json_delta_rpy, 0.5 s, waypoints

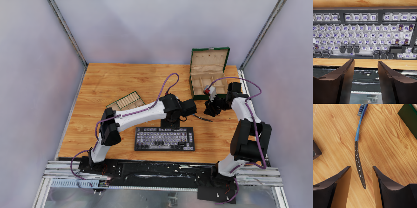R 351 -248 97, 28 66 -70, 89 -44 -6, 34. L 198 -46 149, 29 7 -95, 10 -99 -4, 37. Camera -146 -47 954, 50 9 -86, 13 -99 -3

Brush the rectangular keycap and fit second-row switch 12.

{"right": {"position": {"x": 0.3, "y": 0.0, "z": 0.1}, "rotation": {"roll": 0.3, "pitch": 0.6, "yaw": -0.2}, "grip": 0.41}, "left": {"position": {"x": 0.1, "y": -0.2, "z": -2.7}, "rotation": {"roll": -0.2, "pitch": 0.2, "yaw": 0.0}, "grip": 0.42}}
